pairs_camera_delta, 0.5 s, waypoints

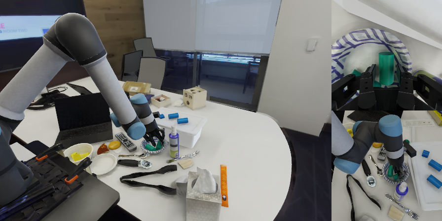R -44 183 988, 32 84 45, 93 -19 -30, 38. Camera 653, -4 -89 -46

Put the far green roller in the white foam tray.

position x=+3 y=+7 z=+4
